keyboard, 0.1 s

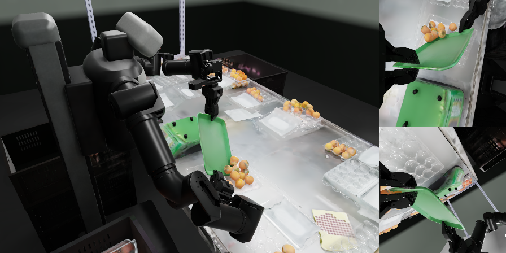R 107 818 890, -16 16 97, 49 -84 22, 5. L 104 678 1118, 0 99 -13, -66 10 74, 7. Camera 919, 0 54 84, 100 0 0

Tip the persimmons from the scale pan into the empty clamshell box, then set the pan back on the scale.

R> d1 r1 w1 x5 L> d2 r2 x7
